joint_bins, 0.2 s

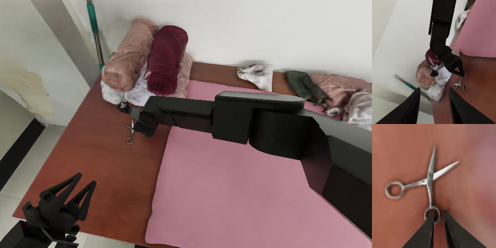R joints -50 -5 90 -59 -53 1 52, 520 177 16, 13 35 -93, 94 -34 1, 14. L joints -50 -51 -17 114 -36 39 14, 294 254 177, 86 -51 1, -22 -39 -90, 39. Torso joints 20. Base. Camera 219 26 567, 51 0 -86, 0 -100 1

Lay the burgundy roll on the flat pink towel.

128 129 128 117 128 122 138 37 128 127 128 135 149 123 124 102 128 128 128 128
